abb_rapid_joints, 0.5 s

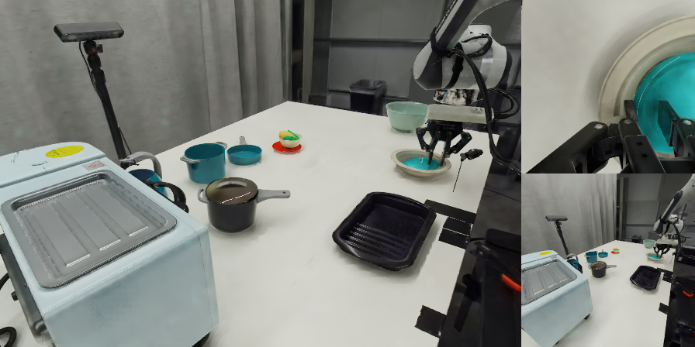R joints -31 26 -20 -125 20 149 12, 338 -442 41, 2 0 -100, 98 21 2, 26. Camera 294 502 435, 50 -74 -46, -84 -55 -3
MoveAbsJ [-31.5,25.7,-20.2,-125.5,19.6,149.5,11.7], vmax, fine, tool0;
g_MoveTo 25.6;

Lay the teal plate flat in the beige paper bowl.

MoveAbsJ [-28.7,21.8,-23.3,-126.1,16.7,146.3,14.0], vmax, fine, tool0;
g_MoveTo 23.4;
